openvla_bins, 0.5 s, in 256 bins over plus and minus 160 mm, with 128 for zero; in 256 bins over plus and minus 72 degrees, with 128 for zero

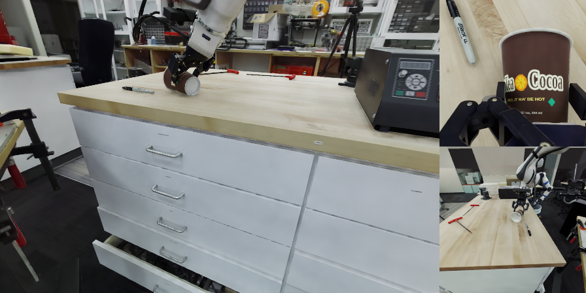R -116 -220 688, -48 42 77, 73 -29 62, 72. Camera 164, 2 -89 -45

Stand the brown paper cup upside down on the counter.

128 116 121 127 128 128 209
